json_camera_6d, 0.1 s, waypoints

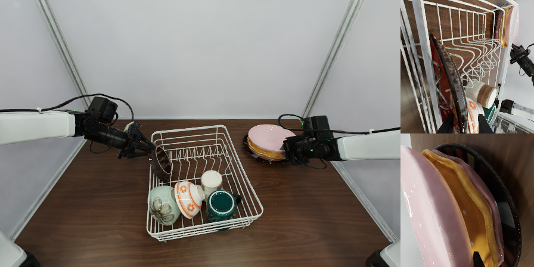R 330 68 720, -16 12 98, 17 98 -9, 9. L -171 54 616, 80 35 48, 57 -69 -45, 23. Camera 582, 0 -77 -63
{"right": {"position": [0.330, 0.068, 0.720], "rotation": [0.973, -0.152, 0.173, 0.169, 0.981, -0.092], "gripper": 0.009}, "left": {"position": [-0.171, 0.054, 0.616], "rotation": [-0.178, -0.631, 0.755, 0.566, -0.693, -0.446], "gripper": 0.023}}

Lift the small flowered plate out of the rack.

{"right": {"position": [0.329, 0.069, 0.720], "rotation": [0.973, -0.153, 0.174, 0.170, 0.982, -0.087], "gripper": 0.000}, "left": {"position": [-0.169, 0.055, 0.620], "rotation": [-0.173, -0.626, 0.760, 0.572, -0.692, -0.440], "gripper": 0.023}}
